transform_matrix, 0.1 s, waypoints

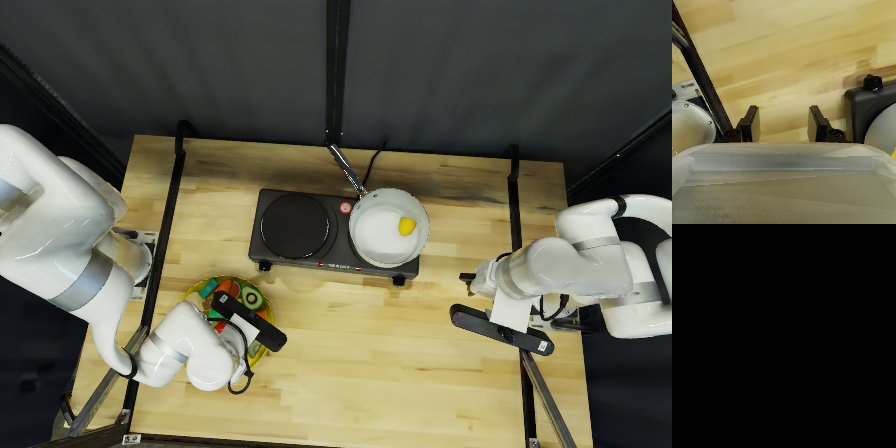R -45 -303 201, 0 0 -100, 26 96 0, 45. L -202 241 61, 8 14 -99, 49 86 16, 48. Camera -204 3 1084, 31 1 -95, 7 -100 1
right matrix: -0.965 0.264 -0.001 -0.045 0.264 0.965 0.000 -0.303 0.001 -0.001 -1.000 0.201; gripper: 0.045
left matrix: -0.868 0.491 0.076 -0.202 0.497 0.856 0.141 0.241 0.004 0.160 -0.987 0.061; gripper: 0.048

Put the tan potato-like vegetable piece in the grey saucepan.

right matrix: -0.966 0.258 -0.002 -0.045 0.258 0.966 -0.002 -0.302 0.001 -0.003 -1.000 0.202; gripper: 0.046
left matrix: -0.937 0.346 0.046 -0.198 0.349 0.931 0.110 0.197 -0.004 0.119 -0.993 0.076; gripper: 0.037
